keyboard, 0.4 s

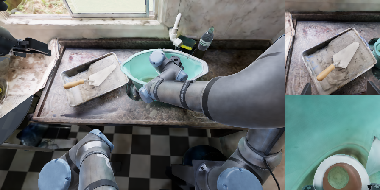R 165 759 484, 36 91 21, 51 0 -86, 63. L -362 341 324, 4 88 47, 100 -3 -2, 87. Camera 743, -2 90 44, 100 3 0

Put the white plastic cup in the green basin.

R> d1 r2
